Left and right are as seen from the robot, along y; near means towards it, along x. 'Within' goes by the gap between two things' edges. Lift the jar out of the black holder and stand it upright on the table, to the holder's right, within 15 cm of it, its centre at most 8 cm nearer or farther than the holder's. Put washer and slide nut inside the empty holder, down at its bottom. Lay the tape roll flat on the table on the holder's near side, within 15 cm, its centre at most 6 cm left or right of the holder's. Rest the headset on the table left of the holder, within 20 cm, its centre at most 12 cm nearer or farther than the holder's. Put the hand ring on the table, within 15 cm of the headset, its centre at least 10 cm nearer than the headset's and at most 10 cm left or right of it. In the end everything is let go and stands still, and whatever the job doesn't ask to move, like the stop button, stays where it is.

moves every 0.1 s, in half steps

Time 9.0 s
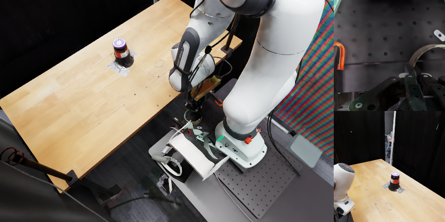C563 R537727363530589464423500436005e548560356

R500450498
R491420509
R481398520
R459408539507502507495
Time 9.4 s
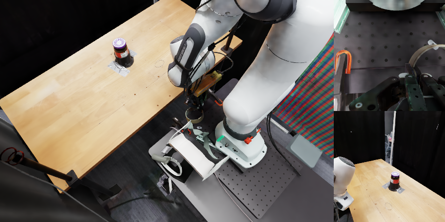C563 R537718363532587463424500435005e554557348

R439428555511502509495
R432450560511502509495
R423474565509502509495
R419490568507502509495
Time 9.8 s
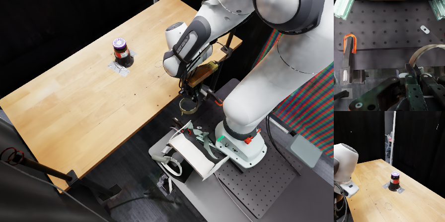C563 R529710370528591469424501435005e559555341

R414500572505502507495
R430506556
R428512557501502504495
R425516563501502504495
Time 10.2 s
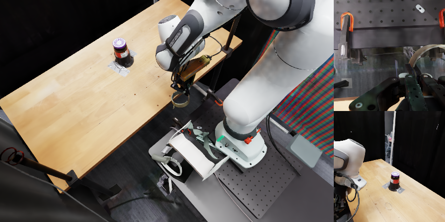C563 R521709378525593472424501435005e557556344

R416516572503502504495
R432516560
R429518564503502504495
R429518569503500504495
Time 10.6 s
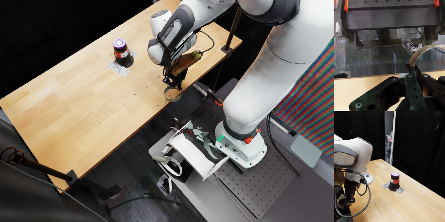C563 R512709385522594474423500436005e552557349

R419518578505500505495
R435520566
R433522568506500503495
R430522574506500503495
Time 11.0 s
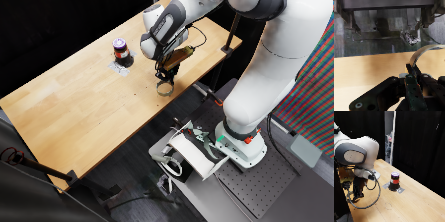C563 R503709392520595476423500436005e548559353

R421522583507500505495
R435522568506500503495
R435524570506500503495
R432526574506500503495
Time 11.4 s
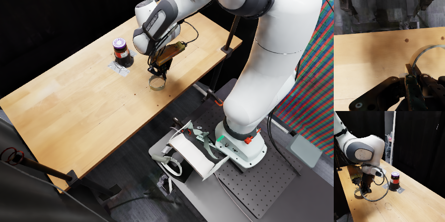C563 R494709400517596479423500436005e545562358

R423524583505500505495
R439524571
R436528572506500503495
R436530574506500503495
